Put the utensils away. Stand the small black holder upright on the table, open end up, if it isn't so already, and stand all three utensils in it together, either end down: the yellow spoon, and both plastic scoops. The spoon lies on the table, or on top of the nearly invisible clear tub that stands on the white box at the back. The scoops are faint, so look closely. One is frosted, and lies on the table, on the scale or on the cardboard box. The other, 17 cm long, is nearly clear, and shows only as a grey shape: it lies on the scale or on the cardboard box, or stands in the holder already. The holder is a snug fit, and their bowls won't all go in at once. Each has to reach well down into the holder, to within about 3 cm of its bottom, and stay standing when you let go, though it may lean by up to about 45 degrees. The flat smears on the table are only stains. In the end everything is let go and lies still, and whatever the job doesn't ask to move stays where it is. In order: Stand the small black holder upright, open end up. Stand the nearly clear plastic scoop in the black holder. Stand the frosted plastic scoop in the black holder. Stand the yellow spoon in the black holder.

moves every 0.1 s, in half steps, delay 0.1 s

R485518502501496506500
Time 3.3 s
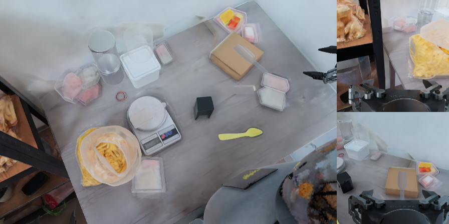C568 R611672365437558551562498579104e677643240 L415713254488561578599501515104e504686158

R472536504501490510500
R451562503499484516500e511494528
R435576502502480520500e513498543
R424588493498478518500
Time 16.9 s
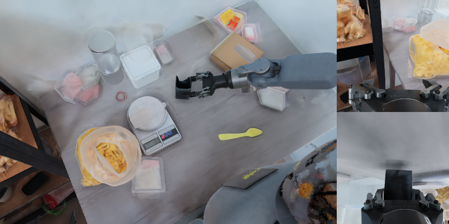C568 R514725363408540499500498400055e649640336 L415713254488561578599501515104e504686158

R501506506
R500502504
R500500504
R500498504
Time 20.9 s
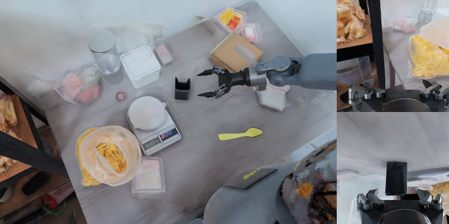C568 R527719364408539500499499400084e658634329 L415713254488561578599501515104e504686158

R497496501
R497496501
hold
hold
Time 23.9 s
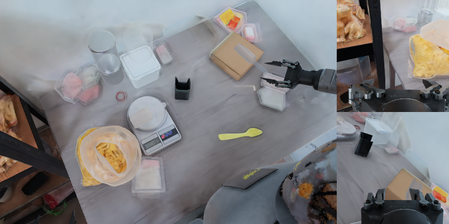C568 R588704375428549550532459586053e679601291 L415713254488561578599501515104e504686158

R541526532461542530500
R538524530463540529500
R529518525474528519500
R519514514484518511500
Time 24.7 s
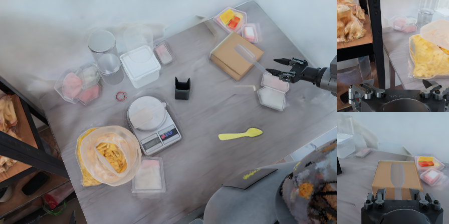C568 R597709384435549558566499575053e679603294 L415713254488561578599501515104e504686158

R504506498
R504504498
hold
hold
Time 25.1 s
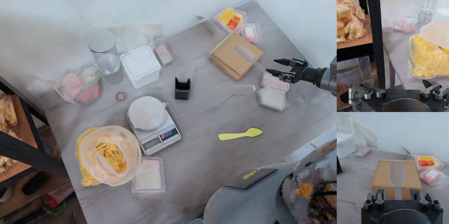C568 R598709384435549558567499575053e679603295 L415713254488561578599501515104e504686158

R495514509
R485526517
R474540524500500500485
R473548528500498500485
R476546523500498500488
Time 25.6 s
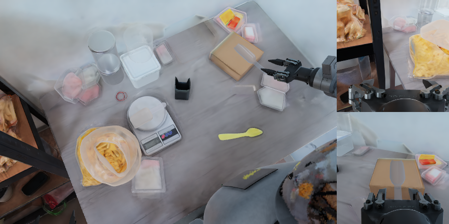C568 R594715388435549558566499575045e678608300 L415713254488561578599501515104e504686158

R487540520500500500495
R493526512
R499516506
R502506501500500500472
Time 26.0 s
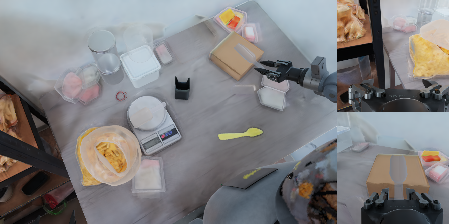C568 R591722391434549558566499575036e676614306 L415713254488561578599501515104e504686158

R500504500498500499472
R500502500498500499481
R501500498500500500489
R499502497500500500489
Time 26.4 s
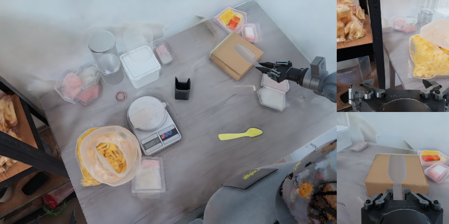C568 R591722391435549558566499575021e676615306 L415713254488561578599501515104e504686158

R499502497500500500489
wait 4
R500486500
R500472500
R488448509502498497490
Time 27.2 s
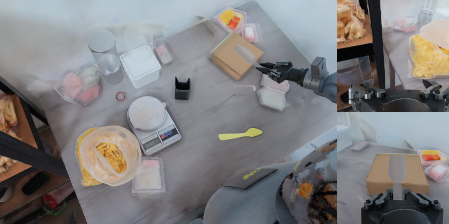C568 R591721391435550557566499575021e676614305 L415713254488561578599501515104e504686158

R475432518507496493490
R444422534515490483490
R425428545519486474490
R401424554524480468490
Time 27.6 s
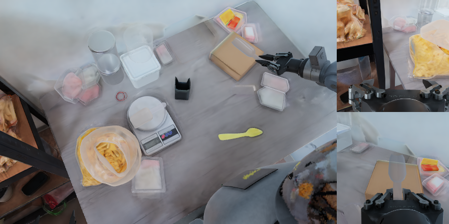C568 R586711395439555557562488578021e677612303 L415713254488561578599501515104e504686158

R395426555528476463490
R392426553527474460490
R394428550528474459490
R395430541526472457490
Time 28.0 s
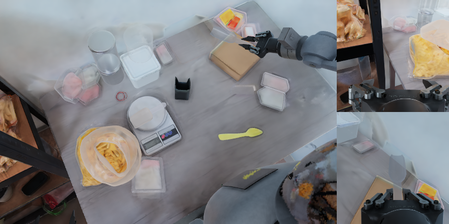C568 R566699405447562558539457582020e673621311 L415713254488561578599501515104e504686158

R398436531524470458490
R418444527520474463490e441550569
R435454521516478470490e446512561
R452470510510484476490
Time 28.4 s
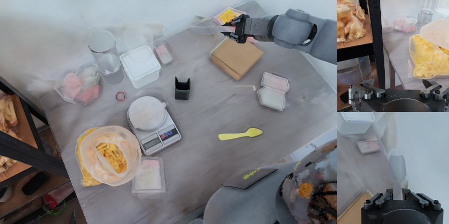C568 R547689410455568557505438578020e662629326 L415713254488561578599501515104e504686158

R464472508512486477490
R465470507513484475490
R462468505512482472490
R453466497513476463490
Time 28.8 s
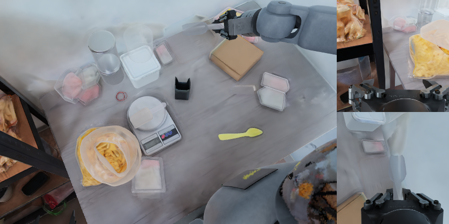C568 R538686409460572557484433573020e651615336 L415713254488561578599501515104e504686158

R447466491515470457490
R439466477517462449490
R437472461516456444490
R438478441513452440490
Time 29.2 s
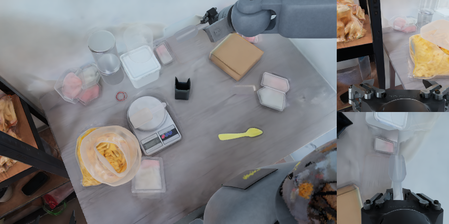C568 R527682404472578556445439558020e631594343 L415713254488561578599501515104e504686158

R446482431512452439490
R454492415508452441490
R462496406505452442490
R473504399503454445490
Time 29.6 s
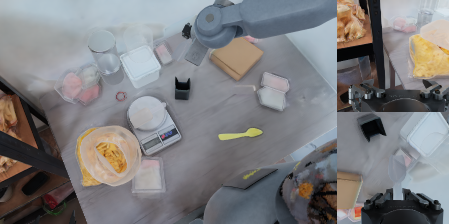C568 R516681387489584554409470528020e606577343 L415713254488561578599501515104e504686158

R477508396503456450490
R487508422500470465490e435488488
R488504448499480478490e463502496
R496504476498492492490
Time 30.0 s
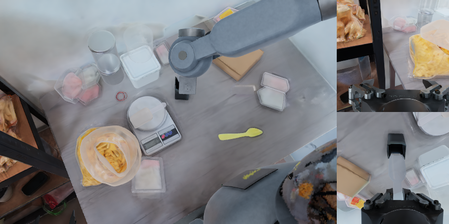C568 R513683369501585553400500502020e588570339 L415713254488561578599501515104e504686158

R495500490
hold
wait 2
R499504494
R500512493
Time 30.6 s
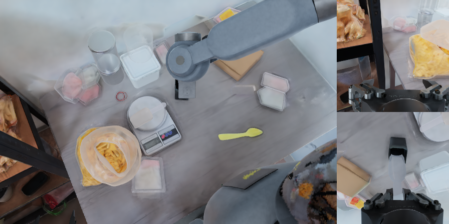C568 R513683367502585553400502500020e586571339 L415713254488561578599501515104e504686158

R500518493
R500520496
R501520498
R500522500
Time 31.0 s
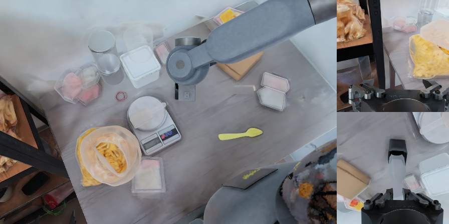C568 R513686366501585553400502500020e585572340 L415713254488561578599501515104e504686158

R500522500e496522514
R501520503e498524515
R501520503
R500518504
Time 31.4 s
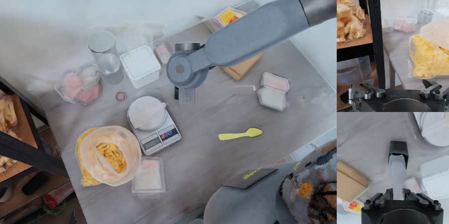C568 R513691366502585553400502500020e584575342 L415713254488561578599501515104e504686158

R500518504
R500520504
R499520506
R499520506e499526513
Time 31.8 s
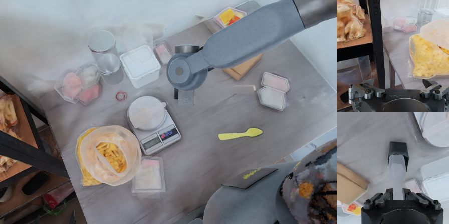C568 R513694367502585553400502500020e583578343 L415713254488561578599501515104e504686158

R499518506e500528514
R501520503
R500518504
R500520504
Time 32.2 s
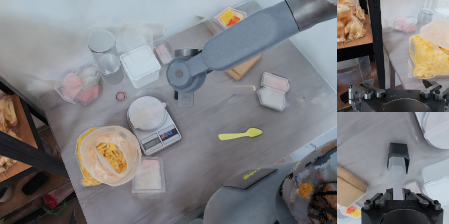C568 R513698367502585553400502500020e583582345 L415713254488561578599501515104e504686158

R500520504
R501520503
R500520504e500526512
R501520503e502530513
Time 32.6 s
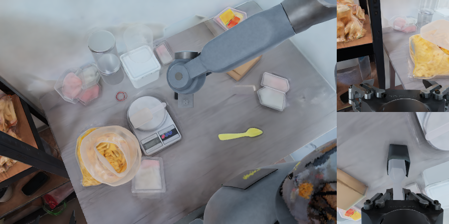C568 R513702368501585553400502500020e582584346 L415713254488561578599501515104e504686158

R500520500
R499518502
R498516503
R499514502
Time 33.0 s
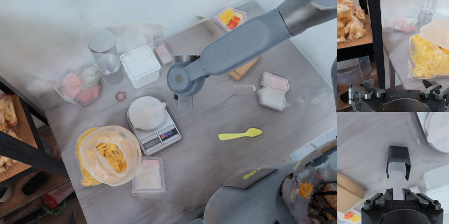C568 R513706368502585553400502500020e582588348 L415713254488561578599501515104e504686158

R499512502
R499512502e504522509
R500512500e504522509
R504510498
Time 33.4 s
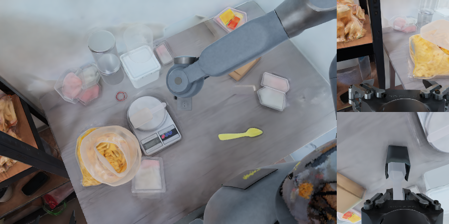C568 R512707369501584554400502500021e582590348 L415713254488561578599501515104e504686158

R505510496
R503510495
R504510493
R504510493
R505510496
R505510496
R504508493497500498522
R504508493497500498522
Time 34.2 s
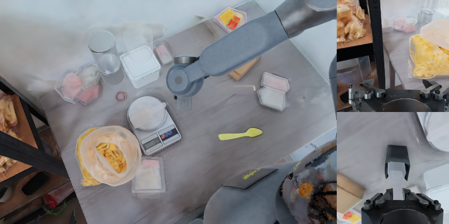C568 R512707369501584554400501500022e582591349 L415713254488561578599501515104e504686158

R502506497499500497517
R500498500501500498505
R499484494
R499472490
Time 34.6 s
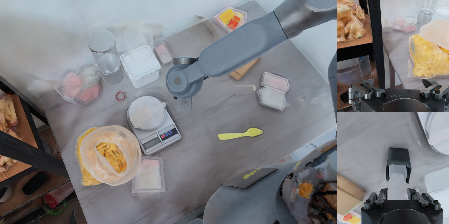C568 R513708368503585553400503500041e582591349 L415713254488561578599501515104e504686158

R495454481e515480495
R496444476e515472491
R493446477
R495452481
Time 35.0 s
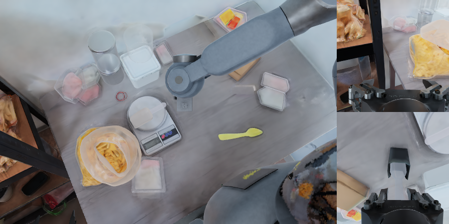C568 R513700364503585553400503501041e583588348 L415713254488561578599501515104e504686158

R498474487
R498488496
hold
hold
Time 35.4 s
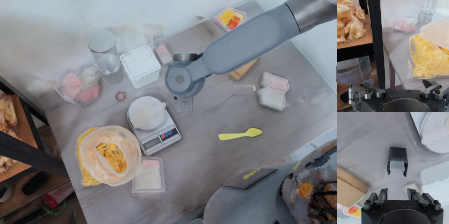C568 R512695363502585553400503500041e586585347 L415713254488561578599501515104e503685157

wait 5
R520510487485504502508 L511484490490512505492
R540520473467508503508 L522468483479526511492
R571532454445514506510 L535442500470540519490e410400425
R585540435430518506506e634548515 L548430521464550520494e377374429
R593542430426526513507e649562503 L560428556466552517494
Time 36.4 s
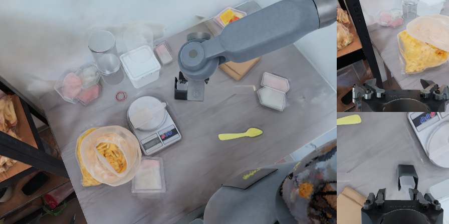C568 R523699354503597525400502506050e602590349 L420705253498572569599510493094e491673149

R588540425428530517505 L559434583471548513500
R591540425430536522507 L556446596479540508495e343400530
R585536423431538523505 L551458597484534507500e357394545
R586534429437546527507 L546476589485528505500
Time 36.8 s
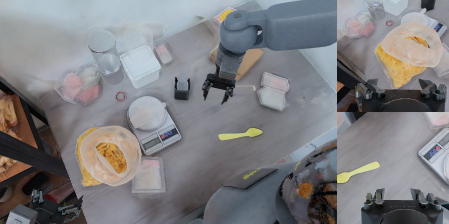C568 R541705339489596473404497528058e633604345 L432692270511584553591514460088e459651150

R585534435443550528505e649582407 L545480591489526503500
R590534443449558530500e646570381 L546490597487526502500
R588534449453562530500 L545492606487528502500
R597538461463568526500 L552502610488528500500
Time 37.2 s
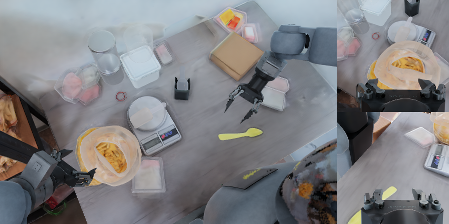C568 R558711327453572449423495564063e663618325 L442688291519588543580511442087e435628168

R601544473469572523500 L551512611490526501500
R604544484480572521500 L557530606490524501500
R609546492487570513500 L559540602491524499500e471426661
R583534495492552509500e522468427 L562558590492524497500e487442654
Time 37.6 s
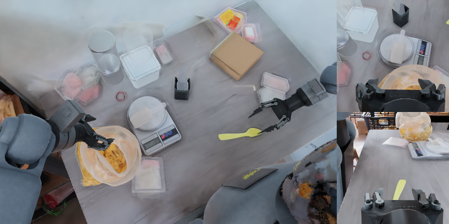C568 R578718324420553471465498594063e680619297 L456690313527591533567507426087e422611199

R559526496495532504500e507472466 L557568582494522499500
R527512498499514502500 L560582563492518497500
R513508498 L558590547494516499500
R503504499 L542568531497512498500
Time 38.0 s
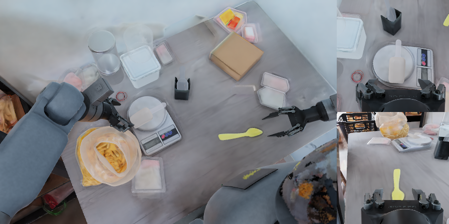C568 R588722324414549487485499599063e683615287 L469705329533591524554502416087e421605227

R501504498 L527548517498506496500e511500551
R502504497 L510520511e508492526
R502502497e504506490 L499508502
Re504506490 L495498504
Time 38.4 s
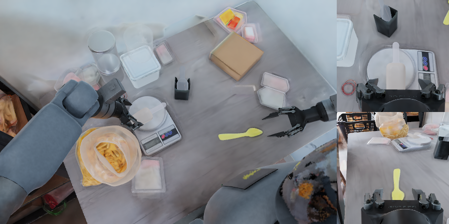C568 R588722324414549487485499599063e683615287 L474713332536591521551500414087e422606237

hold
hold
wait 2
L502516501500500500493
L505532503500500500493
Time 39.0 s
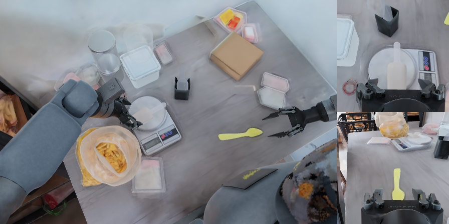C568 R588722324414549487485499599063e683616286 L474713332535591521551500414086e423607237

L509552501499500502483
L508560503499500502487
L507548500498500499490
L503536499
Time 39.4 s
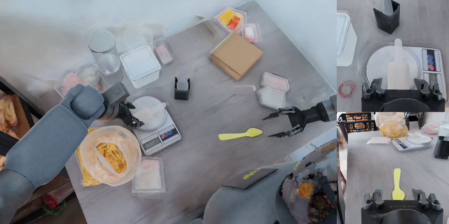C568 R588722324414549487485499599063e683616286 L476722333535591521551501414070e423610241

L500518500e504498512
L501508498e504492509
hold
hold
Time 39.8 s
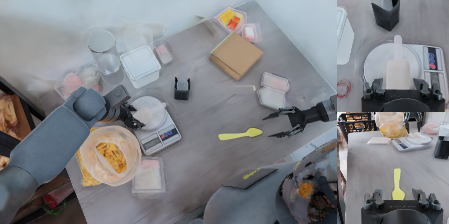C568 R588722324414549487485499599063e683616286 L476725333535591521551500414068e423610243

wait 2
L500506500
L502510501
L503512499
L504514498
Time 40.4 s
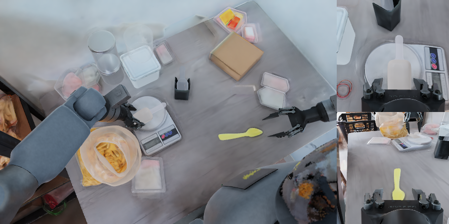C568 R588722324414549487485499599063e683616286 L476726334535591522551501414068e424611243

L501514498
L502510497
L501510498
L503512499
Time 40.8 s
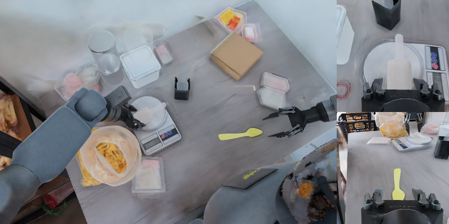C568 R588722324414549487485499599063e683616286 L476728334535591521551501414068e424611244

L504516498
L502514497e504498509
L501514498e505496510
L500508500
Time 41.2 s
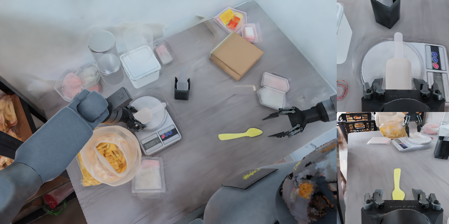C568 R588722324414549487485499599063e683616286 L477730334535591521551500414068e424612245

L500500500
L500500500
hold
hold
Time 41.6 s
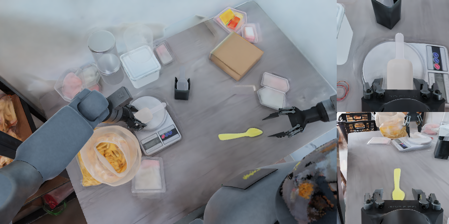C568 R588722324414549487485499599063e683616286 L477730335535591522551501414068e424611246

L499498497500500500470
L499494497500500500470
L502494497500500500478
L502498497500500500485
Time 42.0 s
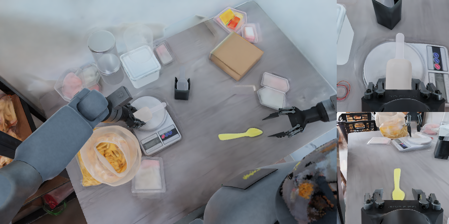C568 R588722324414549487485499599063e683616286 L476729335535591522551501414053e424611246

L501500498500500500485
L500500500500500500485
hold
L500486500
L500470500
L507448500506506501490
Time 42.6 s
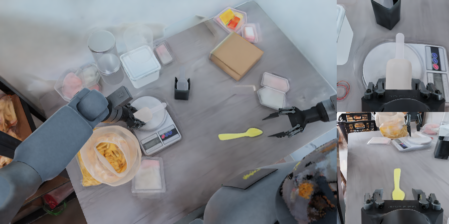C568 R588722324414549487485499599063e683616286 L476728334535591521551501414053e424610245

L516434501513512506490
L537426497527528514490
L554424496537542520490
L571428492541550525490
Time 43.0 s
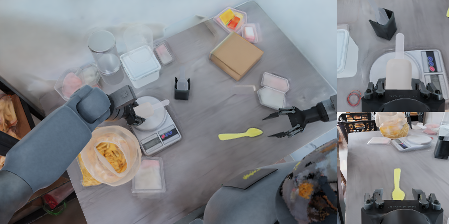C568 R588722324414549487485499599063e683616286 L480715335531590530538517409053e424603239

L571436492545554530490
L573442496544554535490
L568446500543552536490
L564452507543552541490
